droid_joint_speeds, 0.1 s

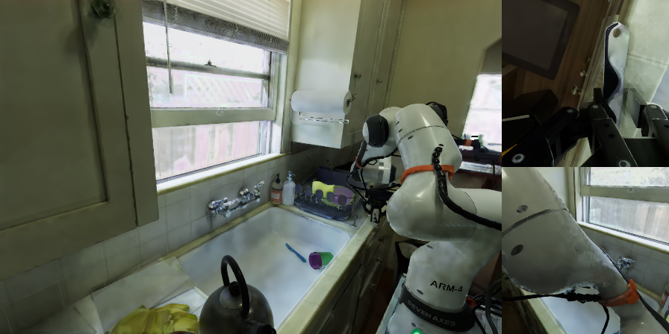R joints -51 49 -16 -92 13 138 0, 272 -630 26, -7 -1 -100, 95 30 -7, 30. Camera 13 621 609, 64 -72 -28, -74 -67 3

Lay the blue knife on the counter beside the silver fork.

[0.00, 0.00, 0.00, 0.00, 0.01, 0.00, 0.01, 0.66]
